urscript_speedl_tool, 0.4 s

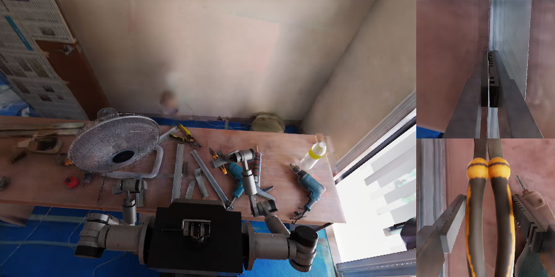R 87 1197 658, -24 87 43, 88 1 47, 39. L -392 1241 481, -6 95 30, 98 0 19, 2. Camera 1275, 2 82 57, 100 -2 0

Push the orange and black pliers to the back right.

speedl(in_tool([0.003, 0.000, -0.001, 0.00, 0.00, 0.00]), a=5) # right
rq_move(255) # right
speedl(in_tool([-0.002, -0.217, 0.028, 0.04, -0.04, -0.07]), a=5) # left
rq_move(255) # left
